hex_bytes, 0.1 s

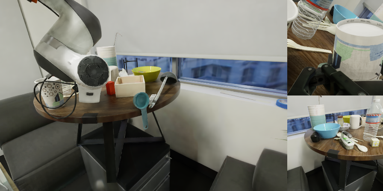R -254 160 626, -41 27 87, 70 -52 49, 73. Camera 246, -2 37 93, 100 5 0

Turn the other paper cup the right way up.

7EC8197C87A97C961E2F5
